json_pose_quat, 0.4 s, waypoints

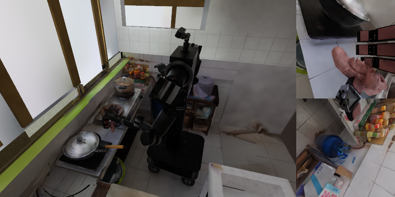R 355 -482 309, 93 -3 -36, -3 -100 1, 117, tips -37 84 167, 70 211 227, 66 238 202, 64 257 169. L 560 358 118, 48 -56 -67, -81 -58 -9, 31, tips -23 -99 156, -26 -136 153, -39 -149 123, -39 -165 95. Camera -197 1288 1226, 30 -77 -56, -93 -37 0
{"right": {"position": [0.355, -0.482, 0.309], "rotation": [0.011, 0.824, -0.008, 0.567], "gripper": 0.117, "thumb": [-0.037, 0.084, 0.167], "index": [0.070, 0.211, 0.227], "middle": [0.066, 0.238, 0.202], "ring": [0.064, 0.257, 0.169]}, "left": {"position": [0.560, 0.358, 0.118], "rotation": [0.146, 0.806, -0.433, 0.377], "gripper": 0.031, "thumb": [-0.023, -0.099, 0.156], "index": [-0.026, -0.136, 0.153], "middle": [-0.039, -0.149, 0.123], "ring": [-0.039, -0.165, 0.095]}}

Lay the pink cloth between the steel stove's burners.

{"right": {"middle": [0.065, 0.238, 0.202], "ring": [0.063, 0.257, 0.169]}, "left": {"position": [0.562, 0.225, 0.165], "rotation": [0.134, 0.751, -0.538, 0.358], "gripper": 0.030, "index": [-0.027, -0.136, 0.153], "middle": [-0.040, -0.148, 0.123]}}
